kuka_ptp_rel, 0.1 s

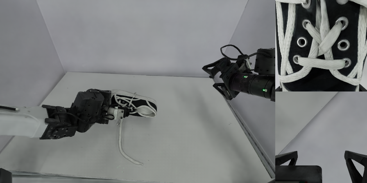R joints 20 61 55 -18 -3 55, 338 -268 301, 83 37 -41, 9 64 76, 93. L joints -54 86 45 10 -37 72, 317 132 179, 89 -21 -41, -39 14 -91, 85. Camera -89 3 594, 75 1 -66, 2 -100 1

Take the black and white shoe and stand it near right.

R: PTP_REL {A1 0.40, A2 0.70, A3 1.50, A4 -0.40, A5 -0.22, A6 2.27}
L: PTP_REL {A1 -0.73, A2 0.34, A3 2.88, A4 -2.62, A5 -0.91, A6 -1.32}
L: GRIP(44.4)
